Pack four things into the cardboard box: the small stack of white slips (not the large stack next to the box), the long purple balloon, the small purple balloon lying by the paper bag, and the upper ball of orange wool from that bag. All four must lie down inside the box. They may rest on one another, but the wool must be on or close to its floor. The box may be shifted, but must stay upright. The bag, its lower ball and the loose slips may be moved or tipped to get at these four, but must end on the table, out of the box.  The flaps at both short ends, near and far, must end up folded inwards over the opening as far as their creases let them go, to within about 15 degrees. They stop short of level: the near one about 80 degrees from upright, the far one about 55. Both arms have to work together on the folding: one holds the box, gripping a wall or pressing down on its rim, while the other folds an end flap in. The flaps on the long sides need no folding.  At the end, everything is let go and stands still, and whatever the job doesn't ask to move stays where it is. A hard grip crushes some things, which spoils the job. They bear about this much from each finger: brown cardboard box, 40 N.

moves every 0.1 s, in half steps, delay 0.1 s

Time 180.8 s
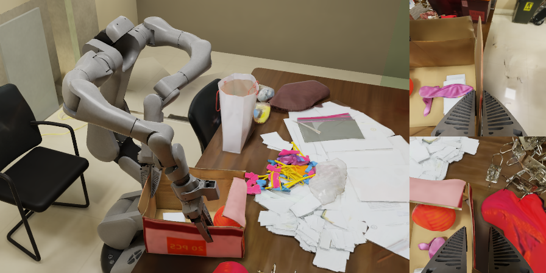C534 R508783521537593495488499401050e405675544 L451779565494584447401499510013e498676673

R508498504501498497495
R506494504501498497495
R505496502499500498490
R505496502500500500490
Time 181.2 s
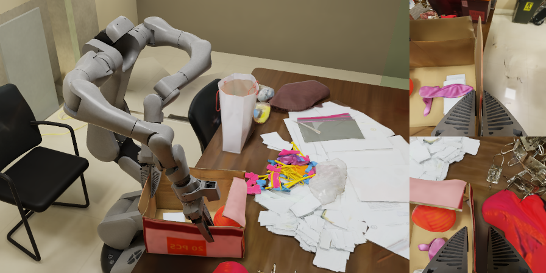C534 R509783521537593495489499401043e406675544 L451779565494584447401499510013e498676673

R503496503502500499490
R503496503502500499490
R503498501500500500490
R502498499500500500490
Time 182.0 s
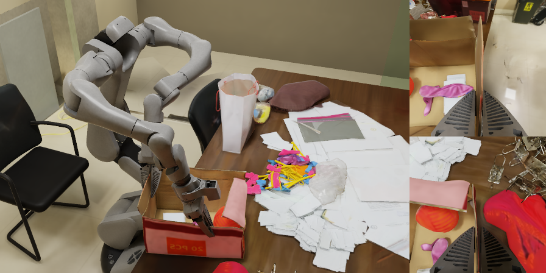C534 R509783522538593496489501401010e406675544 L451779565494584447401499510013e498676673

R502498493
R502498493
R502500493
R500500494
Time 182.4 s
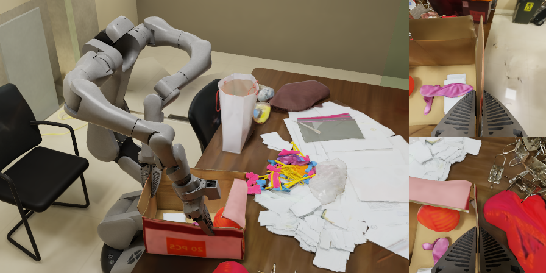C534 R509783522537593496489500401005e406675544 L452779565494584446401499510013e498676673

R500500494
R500500494
R500500494
R500500494
R500500494
R500500494
R500500494
R501500496
R501500496
R500500494
R500500494
R501500496
R501500496
R500500494 L498500501500500500540
R500500494 L498500501500500500540
R502500499 L500500500500500500528
L502500499500500500509
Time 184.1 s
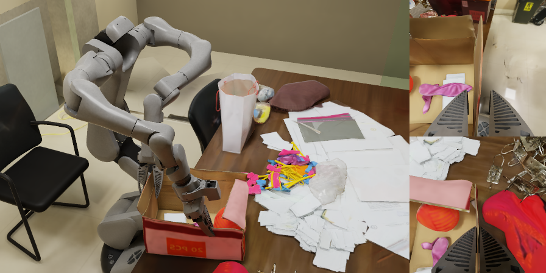C534 R509783521537593496489500401004e406675544 L451779565494584447401499510050e498676673

hold
hold
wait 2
L503488501
L504476501
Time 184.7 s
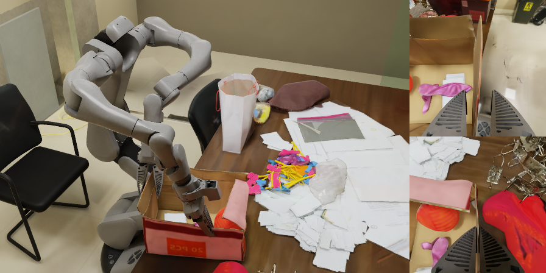C534 R510783521537593495489500401004e406675544 L451779565493584447401499510056e498676673

L507468502
L508468504
L507472502
L509472501
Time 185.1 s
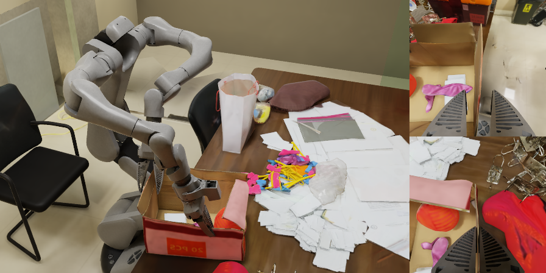C534 R510783521537593495489500401004e406675544 L452773565493584447401498510056e499673674

L511470502
L513468502
L513468502
L511470502
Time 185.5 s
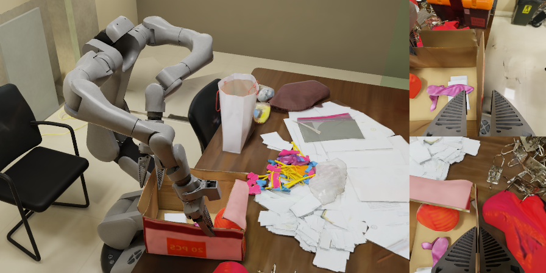C534 R510783521537593495489500401004e406675544 L453768566493584447401498510056e499670675

L520478501
L527486499
L532488495
L532488495
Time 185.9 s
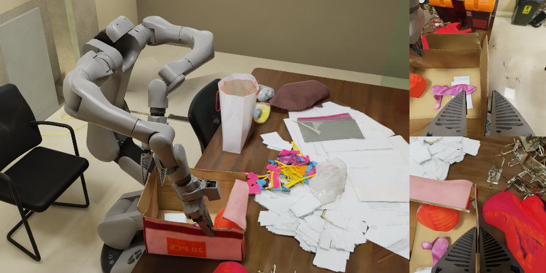C534 R510783521537593496489500401004e406675544 L456765566493585447401498511056e500667677

L532496495
L534502494
L534506494
L528508496
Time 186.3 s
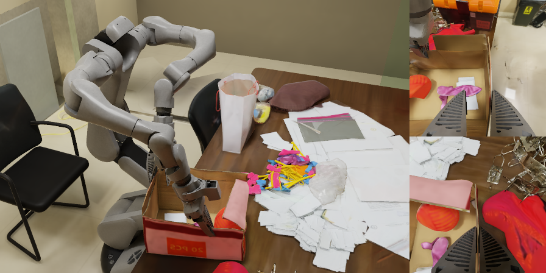C534 R510783521537593496489500401004e406675544 L462764565493584447401499511056e501667678

L525514497
L525518497
L519516500
L511508500
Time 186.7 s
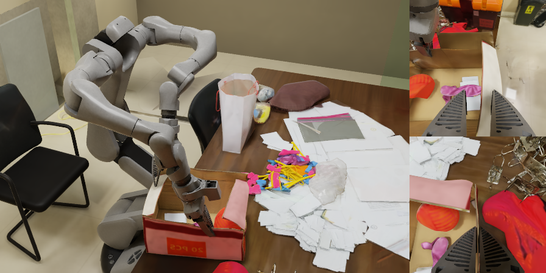C534 R510783521537593496489500401004e406675544 L466767565493584447401499511056e502668679

L504502501
L503490503
L504478505
L502468506
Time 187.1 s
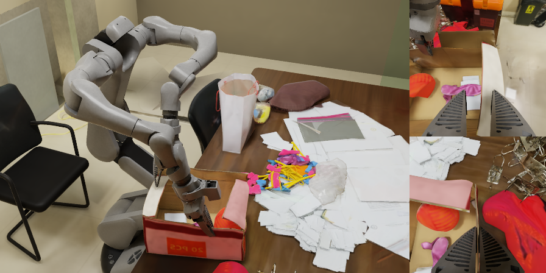C534 R510783521537593496489500401004e406675544 L467766565493584447401499510056e502668679

L505468507
L505468507e506492511
L506478504e505498507
L502482506
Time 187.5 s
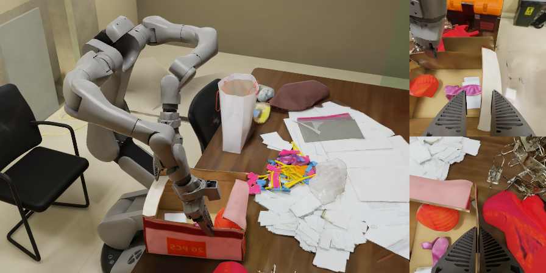C534 R510783521537593496489500401004e406675544 L467760566494584447401499510056e503665681

L499476504
L503468503
L503468503
L504468505
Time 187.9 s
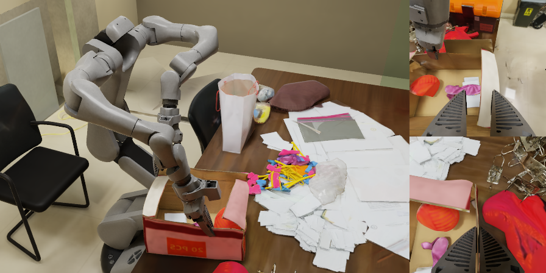C534 R510783521537593496489500401004e406675544 L467756567493584447401498510056e503663682

L503474503
L504486501
L502494499
L502496499
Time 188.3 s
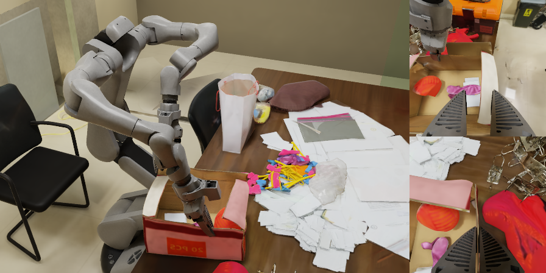C534 R510783521537593496489500401004e406675544 L467753568493584447401499511056e503661683

L502496499
L502496499
L502496499
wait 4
R500500500500500500536
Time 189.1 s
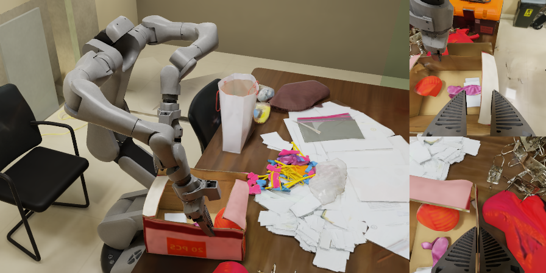C534 R510783521537593496489500401004e406675544 L468752568494584447401499510056e503661683

R500500500500500500536
R500500500500500500521
hold
hold
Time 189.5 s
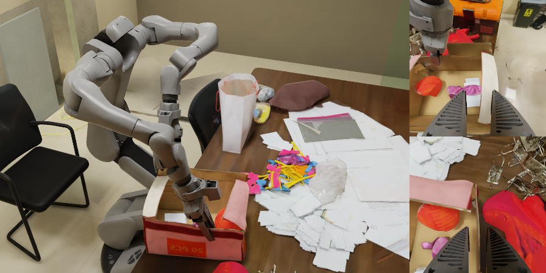C534 R510783521537593496489500401039e406675544 L468752568494584447401499510056e503661683

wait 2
R494488500
R490478502
R487472498
R486472497
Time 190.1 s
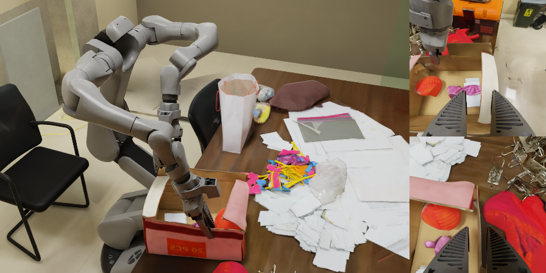C534 R509780522538593496489500401040e405675544 L468752568494584447401499510056e503661683

R486470497
R486472497
R487472498
R487472498
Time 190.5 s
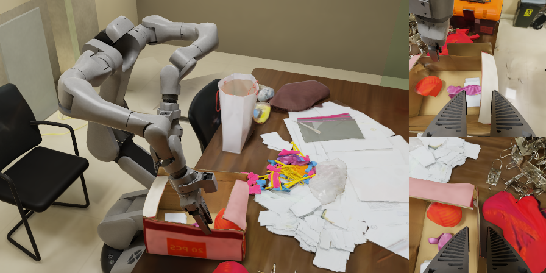C534 R507774522538593496489500401040e402674544 L468752568494584447401499510056e503661683

R487472498
R487472498
R487472498
R487472498
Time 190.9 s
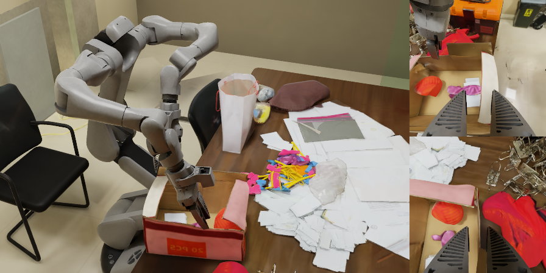C534 R504769522538593496489500401040e399674545 L468752568494584447401499510056e503661683

R487472498
R487472498
R490480497
R490482497
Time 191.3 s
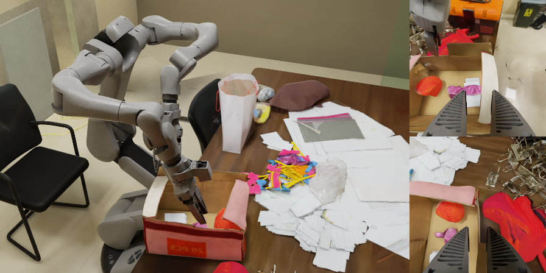C534 R502763523538593496489500401040e397673545 L468752568494584447401499510056e503661683

R487478498
R487474498
R487472498
R487472498
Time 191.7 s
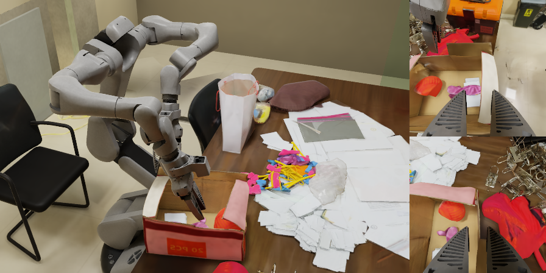C534 R501759523538593496489500401040e396673545 L468752568494584447401499510056e503661683

R487474498e486486503
R490486497e488486502
R504484499
R504494501
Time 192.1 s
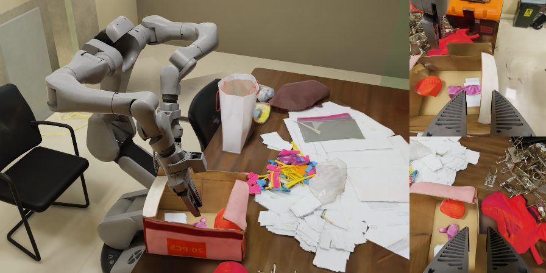C534 R498755523537593496489500401040e395671546 L468752568494584447401499510056e503661683

hold
hold
hold
hold
